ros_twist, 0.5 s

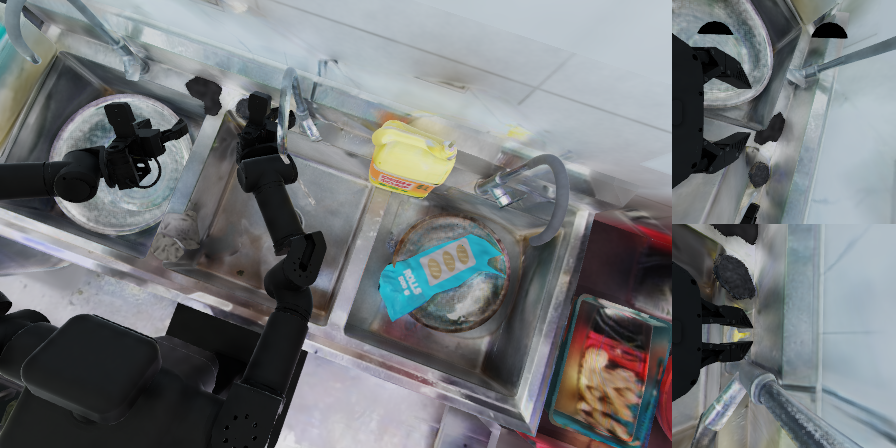R 707 15 35, 72 3 -69, 4 -100 0, 27. L 545 291 113, 63 24 -74, 36 -93 0, 85. Camera 318 -288 1087, 12 4 -99, 34 -94 0

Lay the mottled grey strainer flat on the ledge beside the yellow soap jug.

right_twist: {linear: {x: -0.070, y: 0.004, z: 0.068}, angular: {x: 0.00, y: 0.02, z: 0.01}}
right_gripper: {position: 0.028}
left_twist: {linear: {x: 0.000, y: 0.000, z: 0.000}, angular: {x: 0.00, y: 0.00, z: 0.00}}
left_gripper: {position: 0.085}
